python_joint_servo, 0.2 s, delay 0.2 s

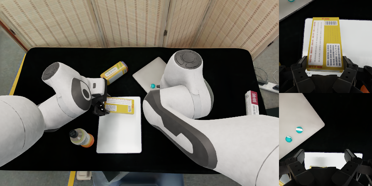R joints 41 -7 -23 -144 2 139 57, 441 -99 184, 2 8 -100, -100 -7 -2, 85. L joints -10 2 3 -146 -38 146 66, 455 154 119, 3 -35 -94, -100 -8 0, 71. Camera 183 -19 852, 41 3 -91, 3 -100 -2
right.servo_j([0.707, -0.128, -0.405, -2.509, 0.035, 2.434, 0.995])
right.gripper.move(0.085)
left.servo_j([-0.182, 0.038, 0.060, -2.541, -0.661, 2.553, 1.145])
left.gripper.move(0.071)

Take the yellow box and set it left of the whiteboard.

right.servo_j([0.671, -0.167, -0.395, -2.501, -0.087, 2.345, 1.069])
left.servo_j([-0.074, 0.083, 0.148, -2.518, -0.677, 2.466, 1.362])
left.gripper.move(0.031)
